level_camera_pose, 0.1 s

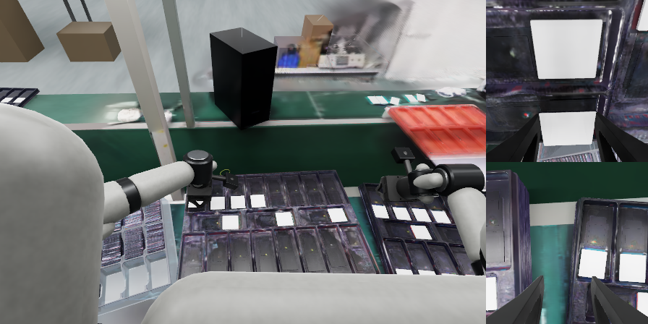R 433 566 425, -1 85 52, 100 1 0, 41. L -121 624 431, -10 99 0, 7 0 -100, 47. Base. Camera 656, 1 73 69, 100 -2 0
R608641356499585552600501500041 L470656358490599500507500400047 B500500500

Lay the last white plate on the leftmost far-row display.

R608641356499585552600501500042 L470657358490599500507500400043
